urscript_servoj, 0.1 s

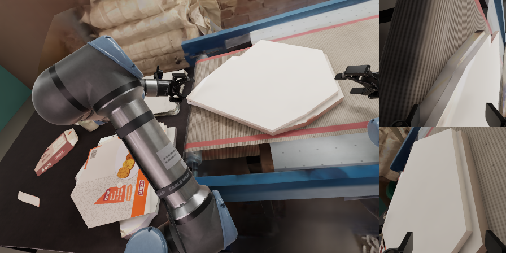R joints -77 -131 -118 32 127 45, 626 -127 270, 48 73 -48, 5 -57 -82, 88. L joints -48 -131 -92 -65 34 21, 693 448 243, 42 -74 -53, 27 -45 85, 80. Camera -7 5 899, 53 44 -73, 26 -90 -35
servoj([-1.3358, -2.2858, -2.0612, 0.5617, 2.2221, 0.7822]) # right
rq_move(0) # right
servoj([-0.8402, -2.2816, -1.6116, -1.1398, 0.5897, 0.3663]) # left
rq_move(21) # left

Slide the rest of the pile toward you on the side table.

servoj([-1.3396, -2.2273, -2.0722, 0.5132, 2.2254, 0.7792]) # right
servoj([-0.8182, -2.2763, -1.6098, -1.1713, 0.5970, 0.3979]) # left
rq_move(20) # left
